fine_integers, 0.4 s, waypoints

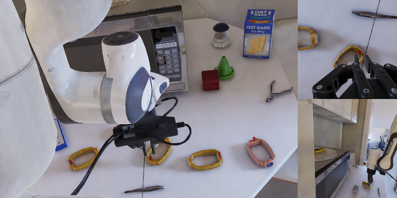R 403 7 46, 2 0 -100, -31 95 0, 18. Camera -101 -184 691, 71 23 -66, 17 -97 -15
40295,711,4575,-4892,30858,11,1846

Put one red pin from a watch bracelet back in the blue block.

39118,7442,5948,1923,31366,8,1826
